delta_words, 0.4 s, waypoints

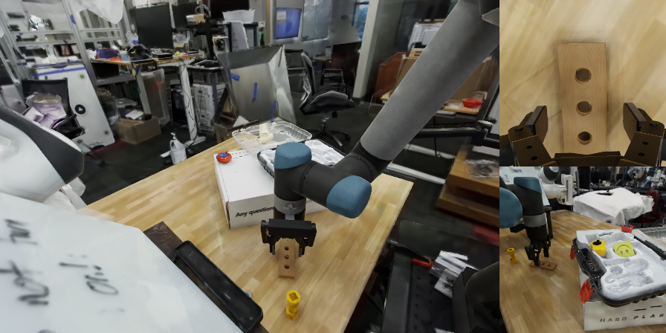R 80 520 444, 0 100 0, -99 0 12, 61. Camera 559, -2 50 86, 100 4 0

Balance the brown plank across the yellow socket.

R right 1 down 17 tipaway 0 open 1
